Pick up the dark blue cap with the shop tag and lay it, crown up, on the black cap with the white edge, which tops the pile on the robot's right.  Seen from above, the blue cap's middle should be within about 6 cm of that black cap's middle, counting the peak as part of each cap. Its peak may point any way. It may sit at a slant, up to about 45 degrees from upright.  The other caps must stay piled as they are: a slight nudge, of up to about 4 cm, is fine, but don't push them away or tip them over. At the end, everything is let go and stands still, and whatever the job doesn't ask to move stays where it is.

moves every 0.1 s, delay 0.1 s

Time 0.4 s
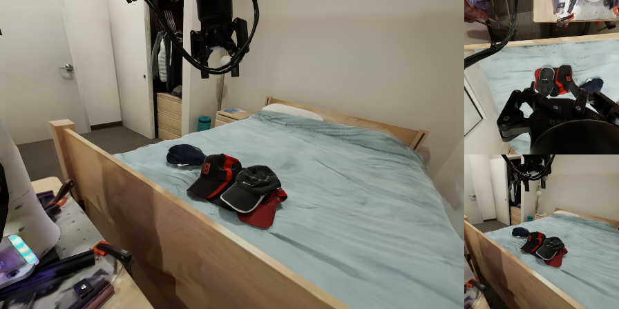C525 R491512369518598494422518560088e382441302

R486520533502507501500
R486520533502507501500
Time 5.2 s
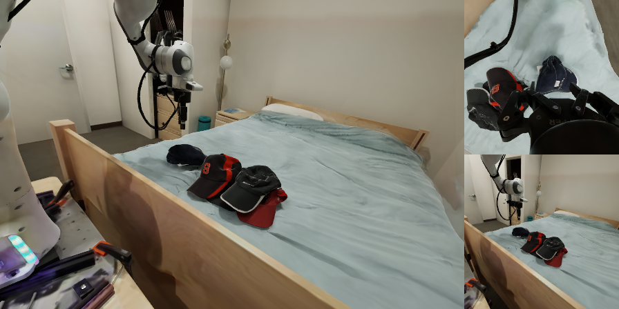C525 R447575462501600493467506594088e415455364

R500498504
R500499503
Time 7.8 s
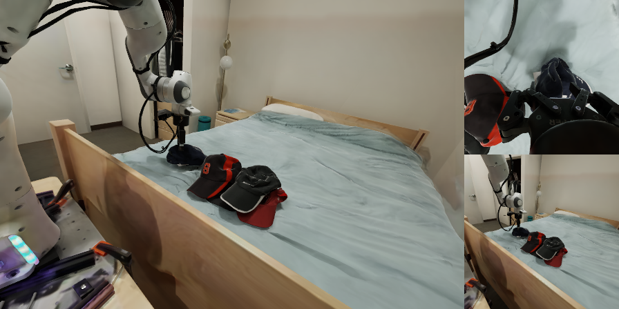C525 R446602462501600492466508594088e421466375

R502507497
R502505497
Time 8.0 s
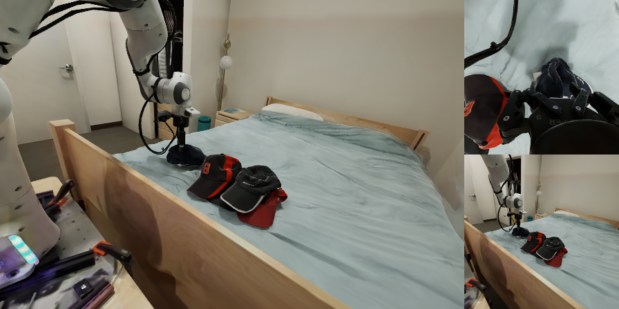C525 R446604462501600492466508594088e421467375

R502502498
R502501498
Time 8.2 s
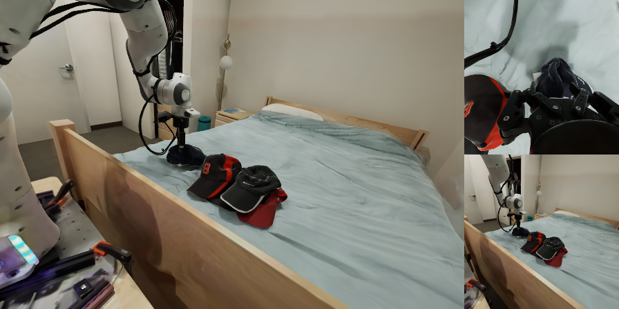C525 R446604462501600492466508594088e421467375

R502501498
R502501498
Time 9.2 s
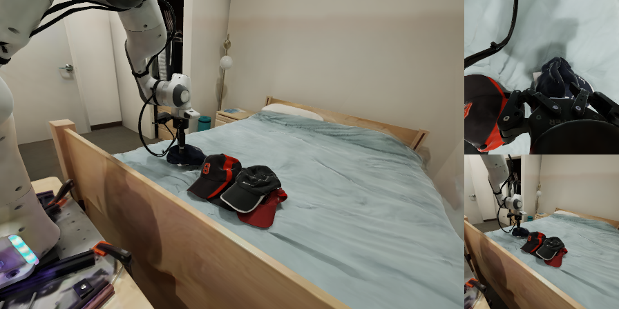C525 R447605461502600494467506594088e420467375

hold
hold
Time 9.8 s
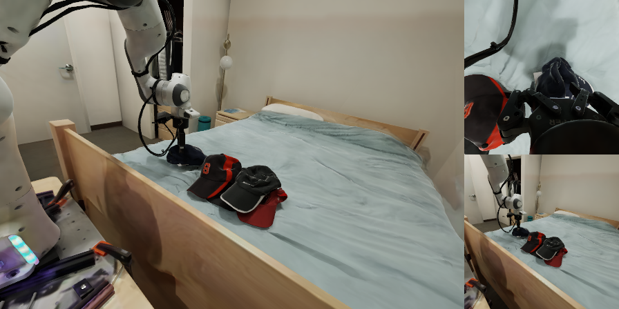C525 R447604461502600494467506594088e420466375

R500500500500500500460
R500500500500500500460
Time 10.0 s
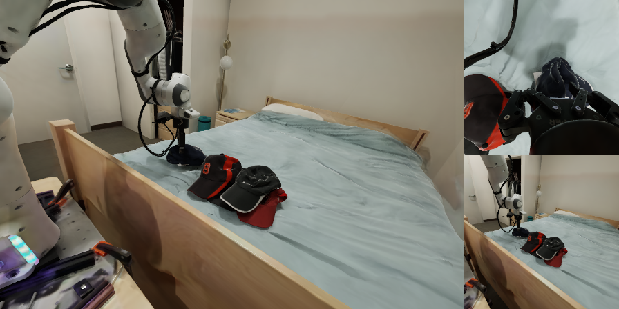C525 R447604461502600494467506594080e420466375

R500500500500500500460
R500500500500500500460
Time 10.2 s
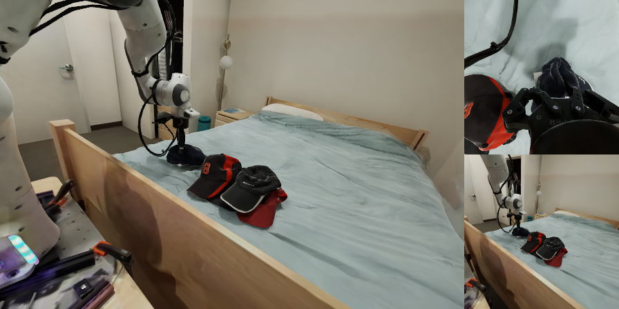C525 R447604461502600494467506594061e420466375

R500500500500500500460
R500500500500500500460
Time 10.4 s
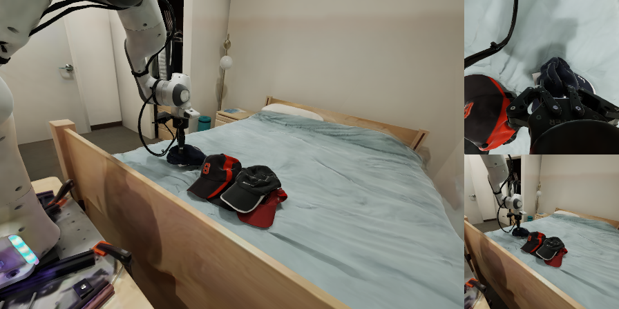C525 R447604461502600494467506594045e420466375

R500500500500500500460
R500500501500500500460
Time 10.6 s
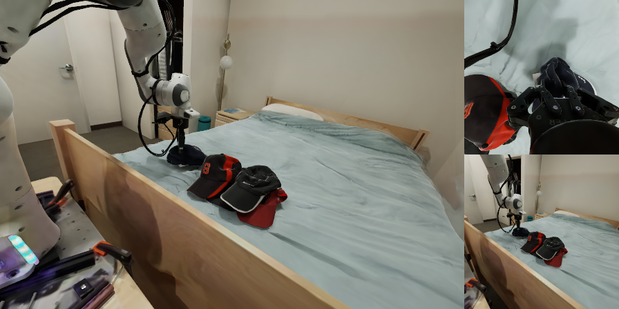C525 R447604461502600494467506594043e420466375

R500500501500500500460
hold
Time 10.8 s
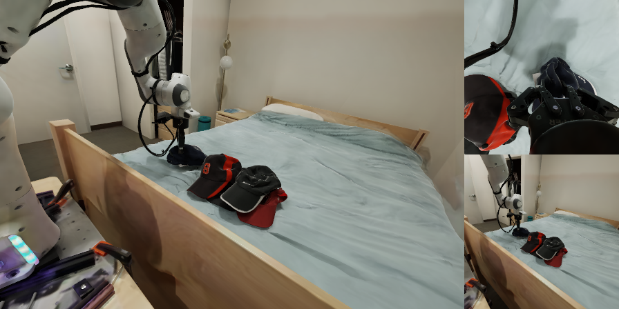C525 R447604461502600494467506594043e420466375

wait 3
R500482500
R501464500
R503443497
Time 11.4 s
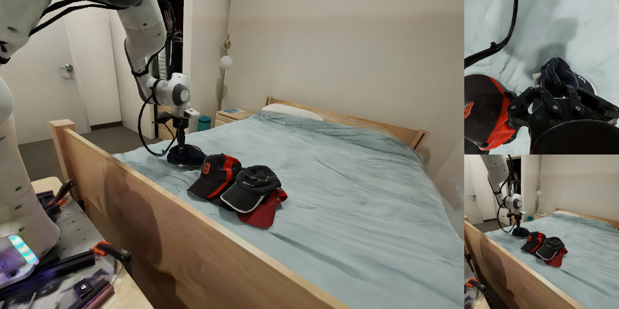C525 R447603461502600494467506594043e420465374

R503429494
R505424489
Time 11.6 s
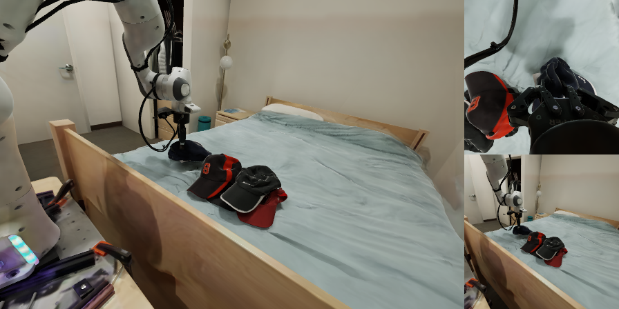C525 R448596462504600495467506594043e419462371

R506424484499500503490
R512431476499499504490
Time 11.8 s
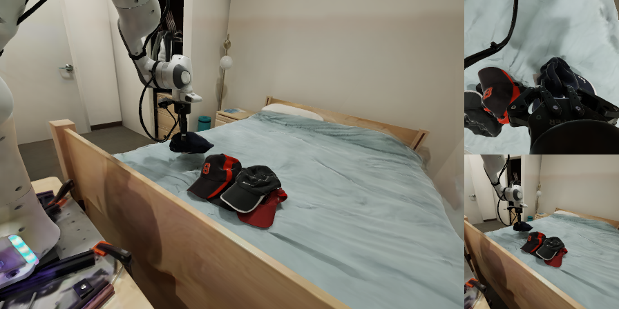C525 R450584461506600494468507594043e416458367

R518437470500498505490
R513459475500497505490
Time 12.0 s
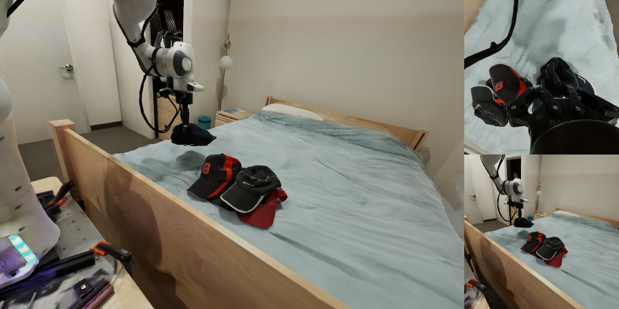C525 R453573459506600494469508595043e415454362

R505479482500497505490
R496494490500497505490
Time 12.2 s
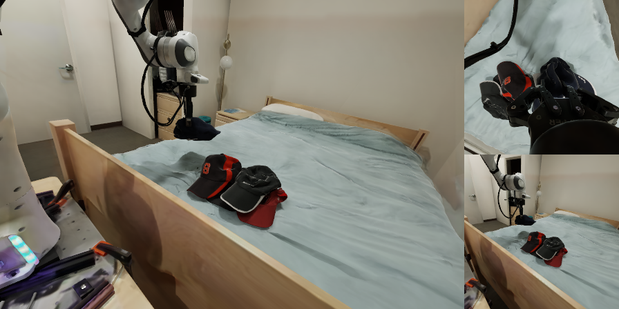C525 R457566455506600494469508595043e414451358

R491502495500497505490
R491503498500497505490
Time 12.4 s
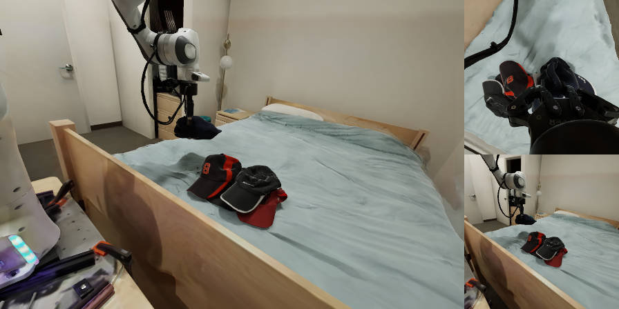C525 R457565454506600494469508595043e413450356

R492501499500497504490
R495499500501498503490
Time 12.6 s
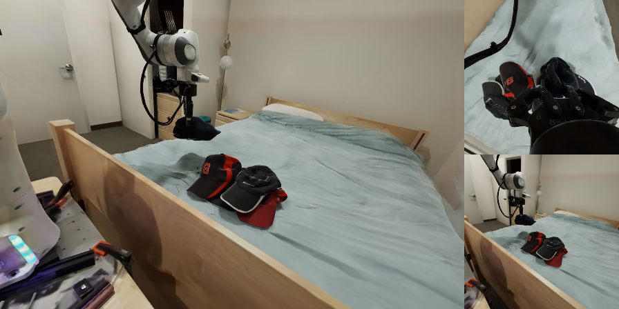C525 R456566454504600493468508594043e413450356

R497499500
hold
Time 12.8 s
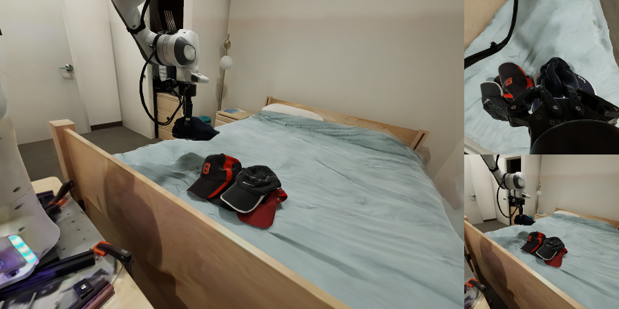C525 R455566454503600494467507594043e413450356

hold
hold
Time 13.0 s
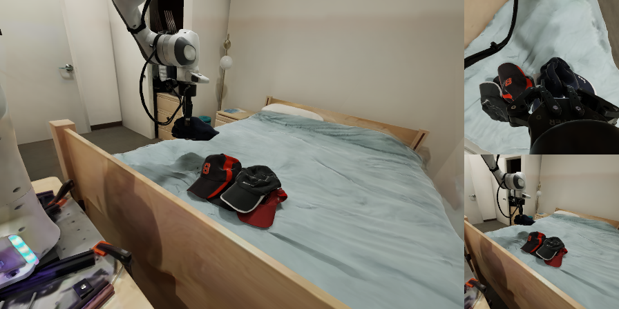C525 R455566454502600494466506594043e413450356

hold
hold
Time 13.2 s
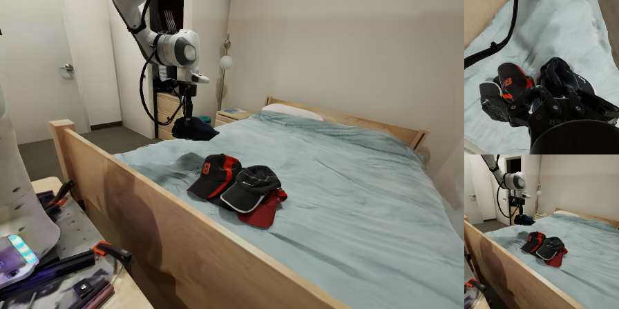C525 R455566454502600494466506594043e414450356

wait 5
R513497492500494500490
R526494485500488500490
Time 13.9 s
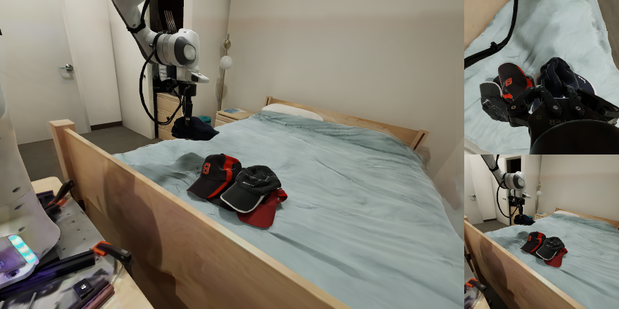C525 R455566453502600494466506594043e413450356

R528493483500488500490
R534492479500486500490
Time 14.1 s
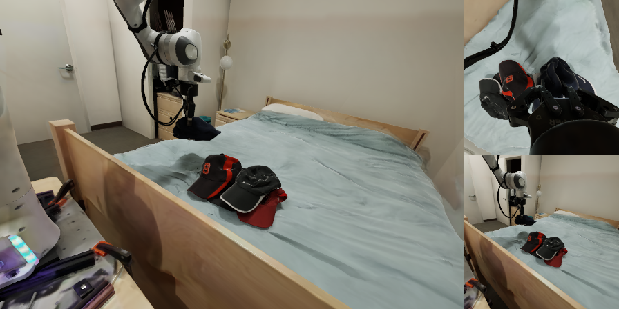C525 R458565452502600494460506592043e414449355

R535493477500483500490
R534493477500482500490
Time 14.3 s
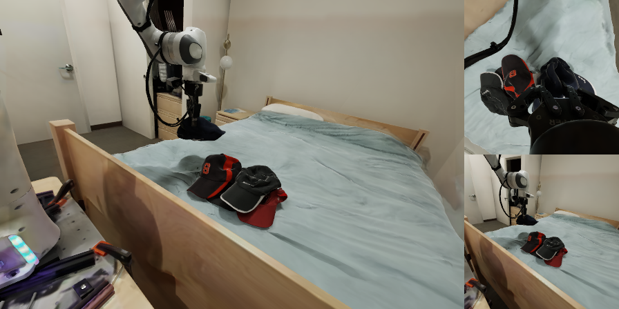C525 R464564449502600495454506589043e415449353

R536493476500482500490
R538494475501481500490
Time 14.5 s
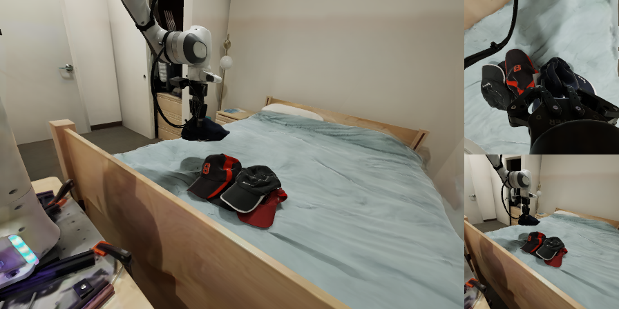C525 R469563445503600495446506584043e416448351

R536494477501482500490
R537495477501481500490
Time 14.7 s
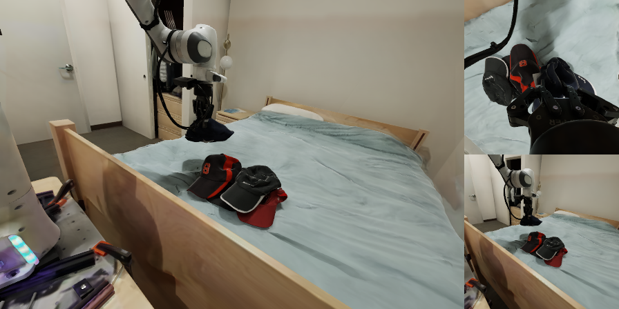C525 R475562441503600495439506579043e416448350

R538495478501481500490
R536496480501481499490
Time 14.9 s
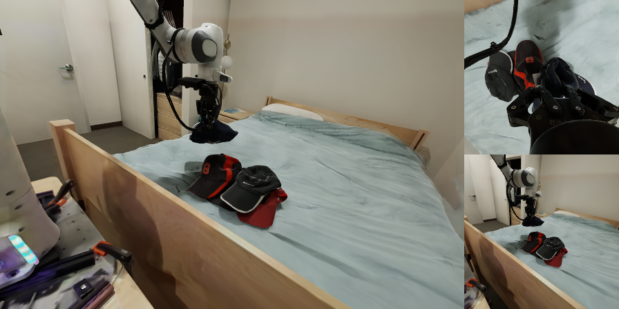C525 R480561437503600495431506573043e417447348

R538496479501481499490
R539496479502481499490
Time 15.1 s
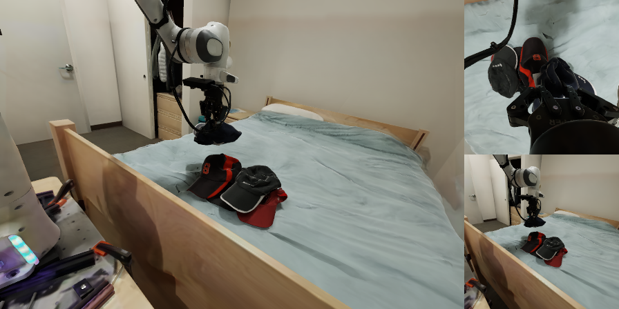C525 R486560433503600495425505566043e418447347

R538497481502482499490
R540497481502481500490
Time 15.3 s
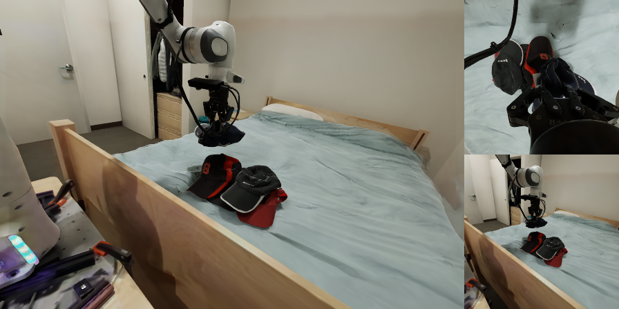C525 R491560429503600496419505558043e419447346

R542497482502480500490
R541497484502481499490
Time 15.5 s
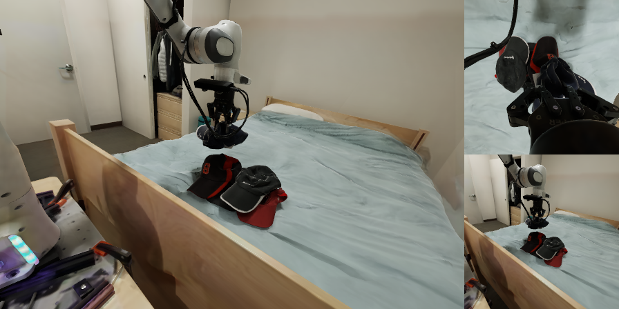C525 R496559424503600496414505550043e420447345

R544497485502481499490
R546498486502481499490
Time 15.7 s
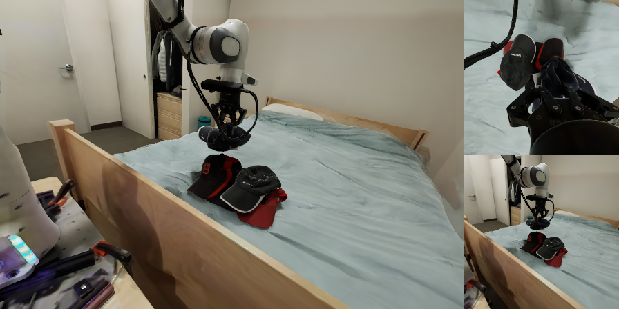C525 R501559420503600497409504542043e421447343

R545500488502482499490
R548503488502481499490
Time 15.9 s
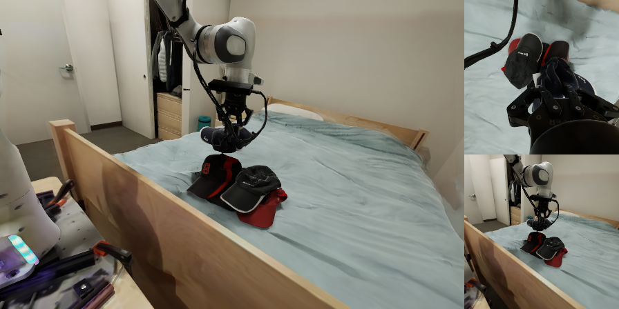C525 R506558416503600498406504533043e422447342

R550505488502480500490
R548506489501481500490
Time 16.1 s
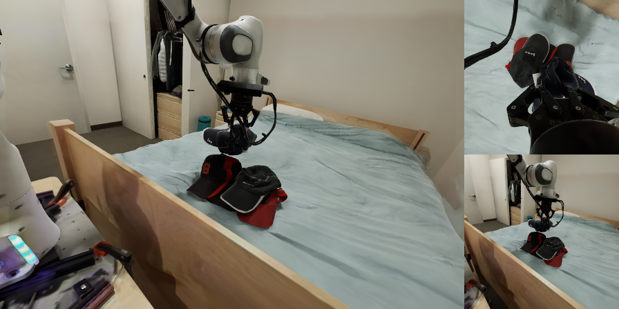C525 R512557413504600499403504524043e424447342

R550508488501481500490
R550510487501481500490
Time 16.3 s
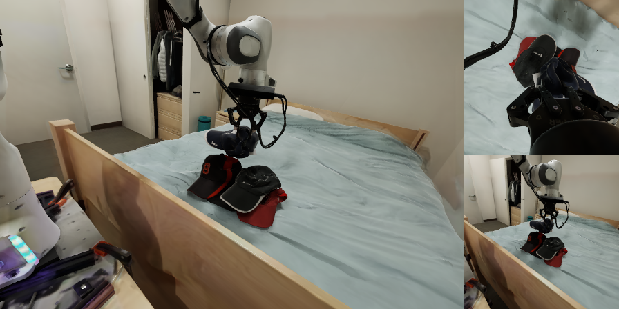C525 R518558409503600500401504515043e426448341

R548510488501482500490
R549514487501484500490
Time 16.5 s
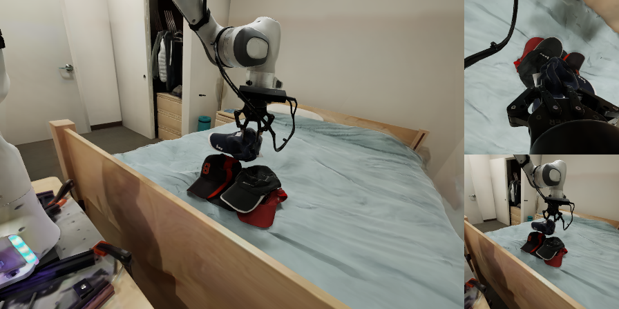C525 R523558406503600500400503505043e429450341

R549517487500486500490
R548519488500488500490
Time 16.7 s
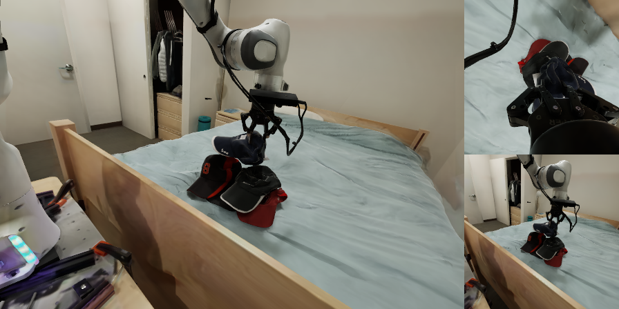C525 R529560402503600501400503497043e432451341

R538516494500491500490
R530521499500494500490
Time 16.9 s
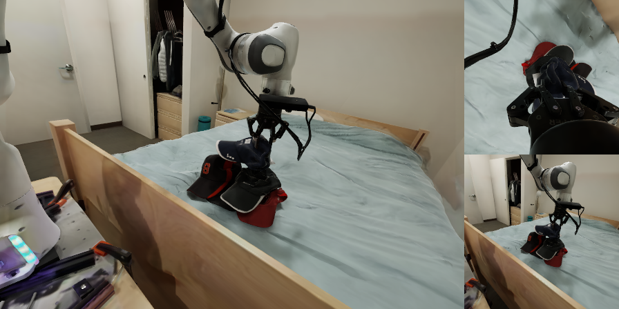C525 R534562399503600501400503492043e435453341

R523523503500497500490
R520524505
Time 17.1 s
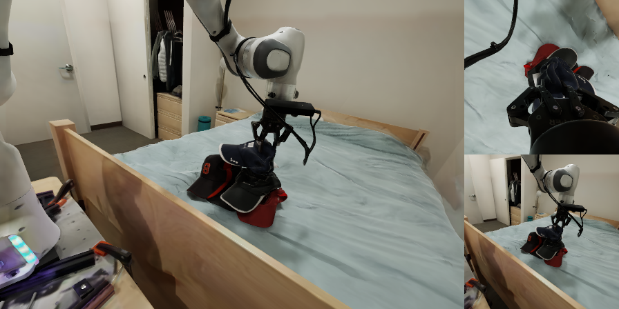C525 R537564397502600501401503489043e438455341

R520523505
R520521504
